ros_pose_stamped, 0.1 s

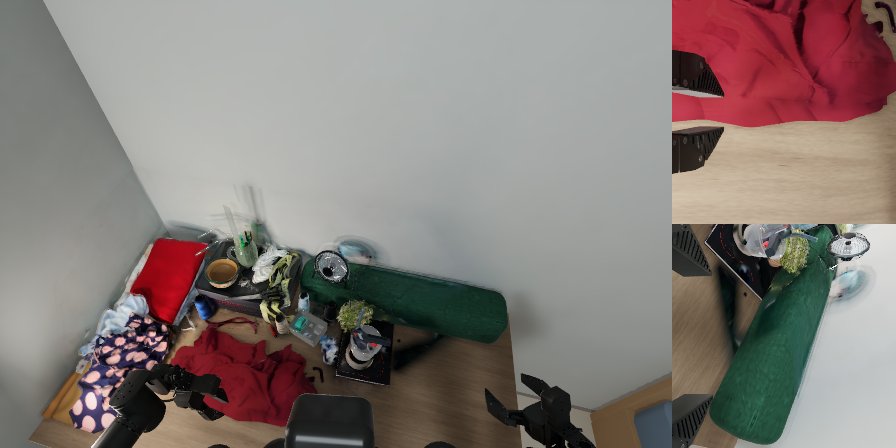R 271 -454 279, 77 29 -57, 38 -92 4, 108. L 213 350 59, -1 -36 -93, -99 10 -3, 31. Camera -60 -18 1243, 67 3 -74, 6 -100 1
right_pose: {position: {x: 0.2712, y: -0.4541, z: 0.2791}, orientation: {x: -0.869, y: -0.181, z: -0.456, w: 0.071}}
right_gripper: {position: 0.1078}
left_pose: {position: {x: 0.2135, y: 0.3502, z: 0.0587}, orientation: {x: 0.657, y: -0.731, z: 0.132, w: 0.126}}
left_gripper: {position: 0.0305}

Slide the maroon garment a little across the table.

left_pose: {position: {x: 0.2073, y: 0.3492, z: 0.0530}, orientation: {x: 0.647, y: -0.742, z: 0.118, w: 0.129}}
left_gripper: {position: 0.0295}
